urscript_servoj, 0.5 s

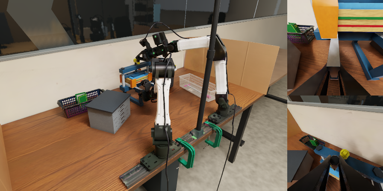R joints 26 102 91 -9 -2 -1, 504 -6 316, 82 43 -37, 47 -88 0, 18. L joints -42 113 51 36 -42 -19, 430 35 89, 93 9 -35, 10 -100 0, 18. Camera -414 679 646, 69 -55 -47, -62 -78 -1
servoj([0.4566, 1.7869, 1.5947, -0.1626, -0.0367, -0.0179]) # right
rq_move(206) # right
servoj([-0.7284, 1.9704, 0.8983, 0.6345, -0.7389, -0.3399]) # left
rq_move(207) # left

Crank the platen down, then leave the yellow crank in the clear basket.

servoj([0.4865, 1.8252, 1.6406, -0.1769, 0.0065, -0.0005]) # right
rq_move(255) # right
rq_move(255) # left
